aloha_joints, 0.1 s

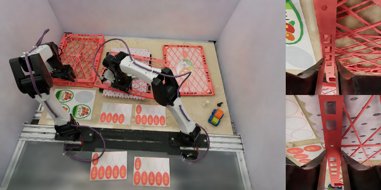R joints 54 133 120 -76 -1 -23, 254 36 77, -2 2 -100, 98 -21 -2, 25. L joints 20 110 78 -59 0 -71, 326 387 54, -1 -1 -100, 100 2 -1, 20. Camera -180 -47 867, 46 0 -89, 5 -100 2
[0.346, 1.915, 1.356, -1.025, 0.000, -1.246, 0.22, 0.951, 2.322, 2.089, -1.322, -0.019, -0.407, 0.28]

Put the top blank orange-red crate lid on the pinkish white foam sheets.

[0.346, 1.895, 1.393, -1.074, 0.002, -1.246, 0.07, 0.872, 2.126, 1.852, -1.209, -0.027, -0.521, 0.10]
